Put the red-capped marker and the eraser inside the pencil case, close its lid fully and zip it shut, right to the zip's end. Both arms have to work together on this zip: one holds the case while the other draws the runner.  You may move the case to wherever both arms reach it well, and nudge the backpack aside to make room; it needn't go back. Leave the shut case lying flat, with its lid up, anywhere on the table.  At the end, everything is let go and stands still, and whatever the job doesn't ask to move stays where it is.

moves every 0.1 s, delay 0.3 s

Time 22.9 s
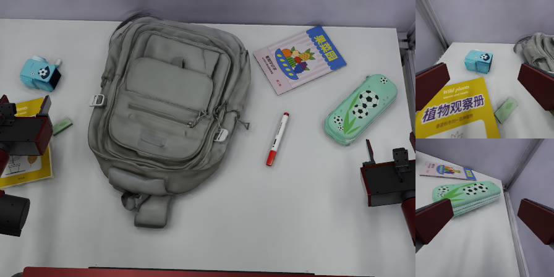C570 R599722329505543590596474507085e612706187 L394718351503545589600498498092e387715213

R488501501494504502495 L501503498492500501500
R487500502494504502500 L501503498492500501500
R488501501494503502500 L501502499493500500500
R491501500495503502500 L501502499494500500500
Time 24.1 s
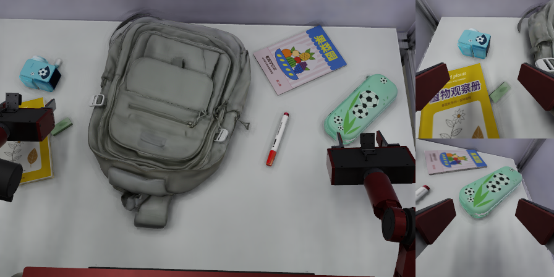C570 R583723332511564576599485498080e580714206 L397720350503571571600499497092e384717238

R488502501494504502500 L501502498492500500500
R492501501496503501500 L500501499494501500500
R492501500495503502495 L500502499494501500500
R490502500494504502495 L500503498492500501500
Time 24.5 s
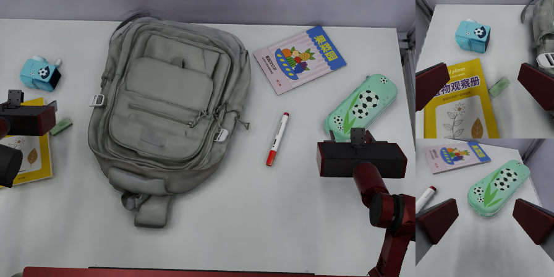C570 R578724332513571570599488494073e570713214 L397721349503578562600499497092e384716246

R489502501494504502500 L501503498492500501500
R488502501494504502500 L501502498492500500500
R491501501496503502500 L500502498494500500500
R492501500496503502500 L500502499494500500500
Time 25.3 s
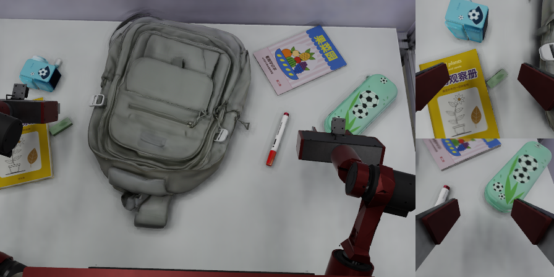C570 R567725334513582556599493486069e555709227 L399722349502589545600499496092e386712262

R492502500495504502492 L501502498495502500493
R490502501494504502492 L500503498495503500493
R489502501494504502500 L500503498495503500500
R490503501494504502500 L501503497495503501500
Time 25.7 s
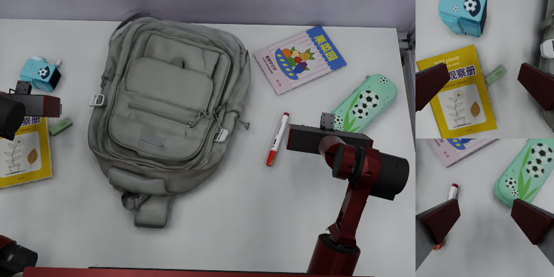C570 R562726335513586549598495482066e548705233 L400723348502593536600500495090e387710269

R492502501495503502500 L501502498496503501500
R492502500496504502495 L500502498498505500491
R491503500495504502495 L500502498499506500491
R490503501494504502500 L501503498499507500500
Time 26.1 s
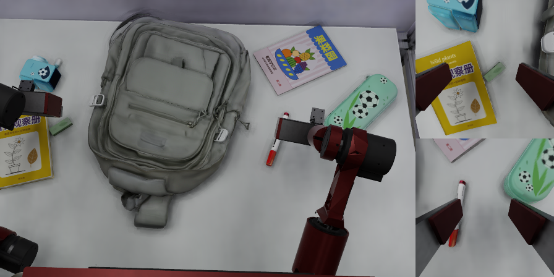C570 R556727336512591540597497478062e543702240 L401724348503596529600499491086e387709272

R490503501494504502500 L501503498499507500500
R492502500495503501500 L500503497499505501500
R493502500495504501500 L500503498499506501492
R493502501495504502500 L501503498499507500492
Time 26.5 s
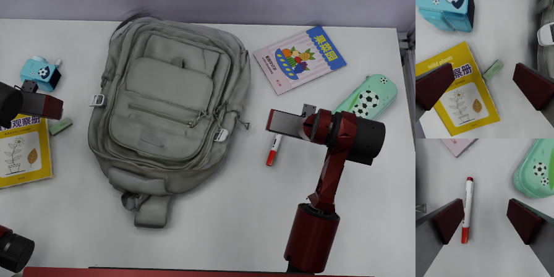C570 R551728336510594533596499473057e540698245 L402724347506596527598499482079e385708273

R494502501496503502500 L500503498500506500500
R495502500496503501500 L500503498500506500500
R495503500496503501500 L500502498499505500500
R496502500497503501500 L500502498499505500500
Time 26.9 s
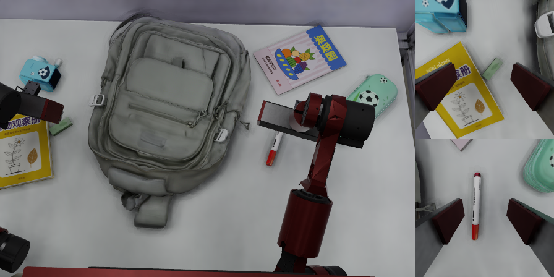C570 R546728337509596525595500469057e537695250 L402725347508596526596500473072e383708273

R500502500 L500502498
R500502500498501500500 L500503498500505500492
R498502499497502500500 L501503498500508500492
R498502500498502501500 L501503498500508500500
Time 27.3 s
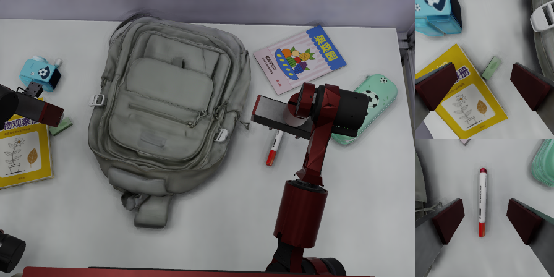C570 R543728337507598521594500466057e535693253 L403725347510596525594499465072e381707273

R499502500498502501500 L500503498500508501500
R501502499 L499502498499504501500
R503502499 L500503497499506500491
R504502499 L502504497500510500492
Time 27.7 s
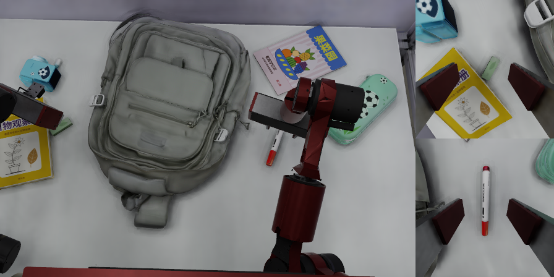C570 R541729338507598518594500465057e535692255 L404726347513596525589500455065e378707273

R503502499 L501504498500510500500
R503501500 L500503498499507500500
R502501500 L500502497499506500491
L501503497500508500491
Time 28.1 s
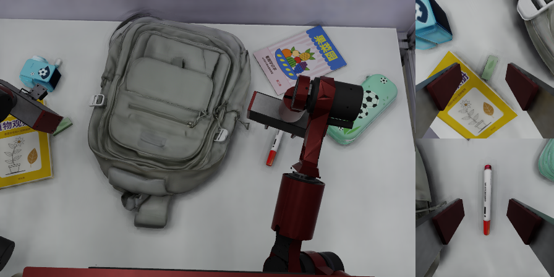C570 R541729338506598517593500464057e535691255 L405727346516596523582500443058e375706272

L501503498500509500500
L501503498499508500500
L500502498499505501500
L500503498500505501500
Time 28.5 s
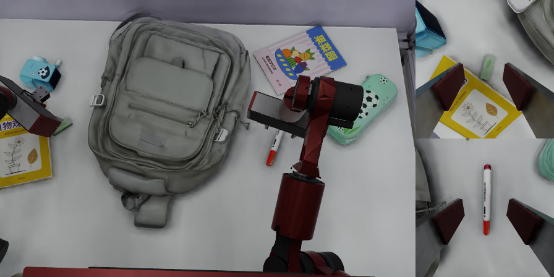C570 R541729338506598517593500464057e535691255 L406727345518596521576500436051e373706273

L501503498500508500500
L501503497500509500500
L500503497500507500500
L500503498499505500500
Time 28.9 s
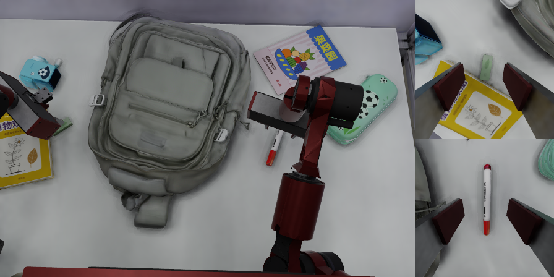C570 R541729338506598517593500464057e535691255 L407728345520596519568500427050e370705273

L500503498499505500500
L500502499500503500500
L499501499
L499501498
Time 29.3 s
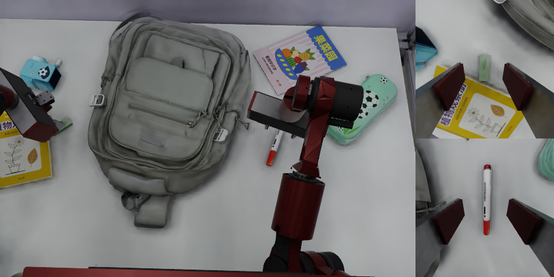C570 R541729338506598517593500464057e535691255 L407729345522596517561500421050e368704273

L498501498
L498502499
hold
hold
hold
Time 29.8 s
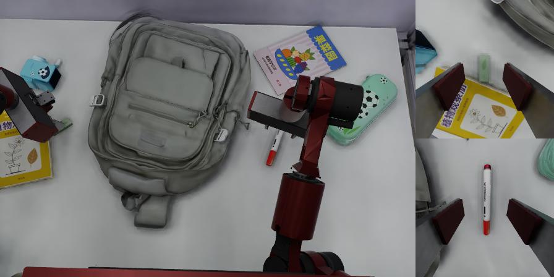C570 R541729338506598517593500464057e535691255 L407729345522596517560500420050e368704273

R501505499500500500495 L501505500500501500495
R501511498500500500495 L501511500500501500495
R501514498500500500490 L501514500
R501514498500500500490 L501514500
R501512498500501500490 L501512500
R500512499500501500492 L500512500
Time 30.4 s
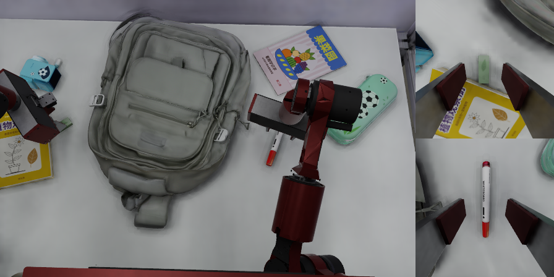C570 R541732337507598517593500464050e535692254 L408732345522596517560500420047e367704272

R500513500 L500513500
R500509500 L500509500
R501508499 L500508500
R500510500 L500510500
